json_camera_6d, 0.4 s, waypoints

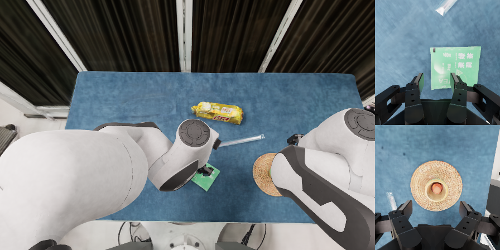R 312 123 713, 0 38 92, 2 92 -38, 75. L 20 143 808, 2 39 92, 82 52 -23, 43. Camera 851, 0 -38 -92
{"right": {"position": [0.312, 0.123, 0.713], "rotation": [1.000, -0.016, 0.004, 0.016, 0.923, -0.384], "gripper": 0.075}, "left": {"position": [0.020, 0.143, 0.808], "rotation": [0.565, -0.764, 0.311, 0.825, 0.517, -0.231], "gripper": 0.043}}

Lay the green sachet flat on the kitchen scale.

{"right": {"position": [0.312, 0.123, 0.713], "rotation": [1.000, -0.015, 0.004, 0.016, 0.923, -0.385], "gripper": 0.075}, "left": {"position": [0.022, 0.144, 0.831], "rotation": [0.568, -0.762, 0.310, 0.823, 0.522, -0.224], "gripper": 0.043}}
